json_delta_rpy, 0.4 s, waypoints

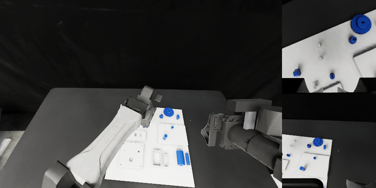R 333 -250 232, 75 1 -66, 2 -100 0, 73. L 449 -11 78, 40 -22 -89, -50 -87 -1, 29. Camera 187 33 632, 63 -6 -77, -5 -100 4

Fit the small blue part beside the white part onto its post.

{"right": {"position": {"x": 0.0, "y": 0.0, "z": -0.1}}, "left": {"position": {"x": -3.4, "y": -4.0, "z": -16.2}, "rotation": {"roll": 0.6, "pitch": 1.4, "yaw": -0.5}, "grip": 0.40}}
